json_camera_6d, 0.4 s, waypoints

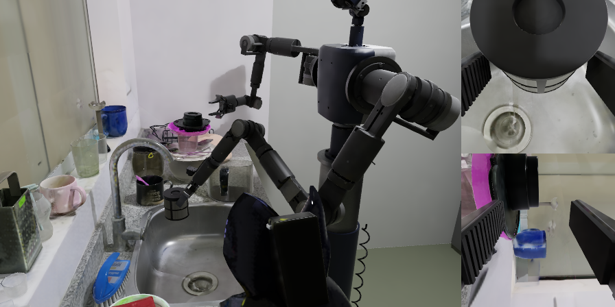R -93 -217 1761, -53 24 -81, 3 -95 -30, 51. L -161 157 1246, -56 70 45, 30 -33 89, 71. Camera 839, 0 -94 -34
{"right": {"position": [-0.093, -0.217, 1.761], "rotation": [0.848, 0.187, -0.495, 0.032, -0.952, -0.305], "gripper": 0.051}, "left": {"position": [-0.161, 0.157, 1.246], "rotation": [-0.768, -0.639, 0.028, 0.305, -0.327, 0.895], "gripper": 0.071}}

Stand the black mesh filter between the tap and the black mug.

{"right": {"position": [-0.093, -0.216, 1.761], "rotation": [0.848, 0.188, -0.495, 0.032, -0.952, -0.305], "gripper": 0.052}, "left": {"position": [-0.168, 0.146, 1.247], "rotation": [-0.760, -0.649, 0.036, 0.320, -0.326, 0.890], "gripper": 0.052}}
